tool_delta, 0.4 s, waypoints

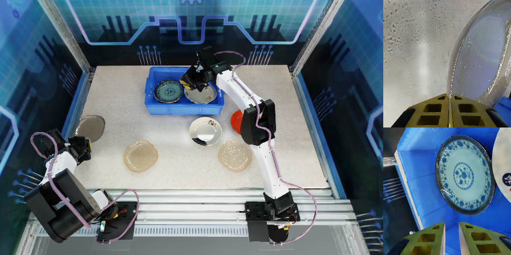R -35 705 640, -66 67 34, 62 74 -27, 14. L -434 782 374, -5 75 66, -5 -66 75, 3. Camera 846, 0 87 50, 100 0 0

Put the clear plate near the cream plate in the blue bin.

R496553363500511497514 L412585480501484519497
